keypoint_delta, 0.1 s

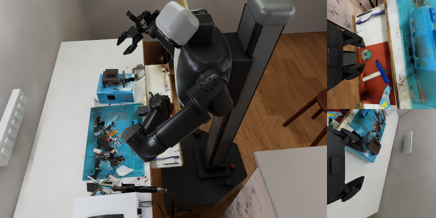R -262 902 1138, -72 57 -39, -47 0 88, 92. L 30 1127 723, 17 99 -1, 4 0 100, 59. Camera 1107, 0 79 61, 100 0 0

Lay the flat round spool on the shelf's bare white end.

L500507500500500503500499494
